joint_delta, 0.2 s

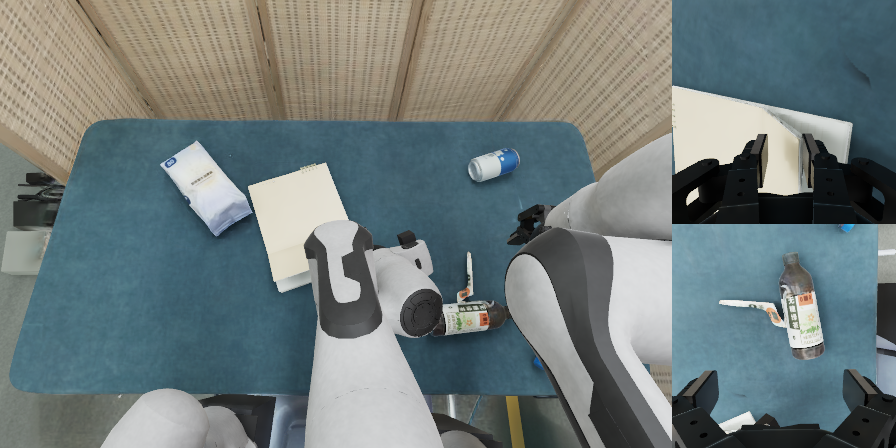R joints 0 -41 0 -153 0 113 45, 331 -249 306, 1 0 -100, -100 0 -1, 85. L joints 69 -33 -112 -148 23 171 -56, 420 -20 76, 52 23 -82, -72 -40 -57, 25. Camera 170 19 846, 37 3 -93, 9 -100 1

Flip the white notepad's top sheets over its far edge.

L498517528510509476522501
